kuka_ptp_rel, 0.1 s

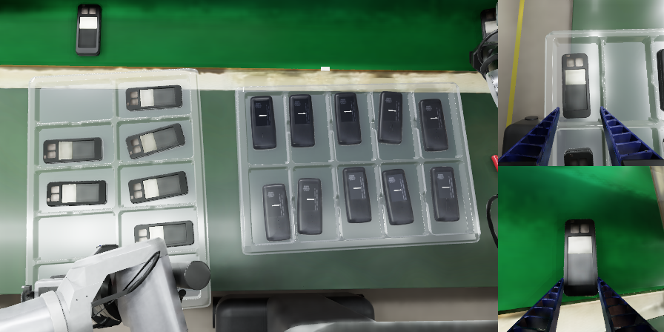R joints -36 -26 15 -64 0 57 -73, 544 -367 37, 59 -30 -75, 0 -93 38, 47. L joints -5 78 -60 -136 21 90 -77, 91 417 52, -3 51 -86, 100 6 0, 57. Camera 144 196 862, 18 -6 -98, -1 -100 6

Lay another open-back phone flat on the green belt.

R: PTP_REL {A1 -0.33, A2 0.17, A3 0.04, A4 1.20, A5 0.08, A6 -0.89, A7 0.04}
R: GRIP(36.1)
L: PTP_REL {A1 -0.03, A2 -0.42, A3 -0.07, A4 0.20, A5 -0.27, A6 0.48, A7 -0.08}
L: GRIP(56.2)
